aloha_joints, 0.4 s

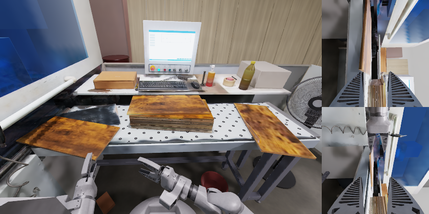R joints -95 -22 -25 -83 -90 35 -30, 162 109 45, 49 87 0, 3 -2 100, 75. L joints 126 22 12 -105 -117 -28 -34, 180 351 61, 97 24 -1, 1 -1 100, 70. Base. Camera -225 23 615, 85 -1 -52, -1 -100 0
[2.204, 0.385, 0.208, -1.836, -2.036, -0.491, -0.595, 0.58, -1.651, -0.382, -0.435, -1.449, -1.577, 0.614, -0.526, 0.63, 0.000, 0.000, 0.000]

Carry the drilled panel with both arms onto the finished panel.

[2.176, 0.359, 0.199, -1.713, -2.054, -0.428, -0.672, 0.59, -1.577, -0.346, -0.484, -1.330, -1.629, 0.598, -0.590, 0.62, 0.000, 0.000, 0.000]
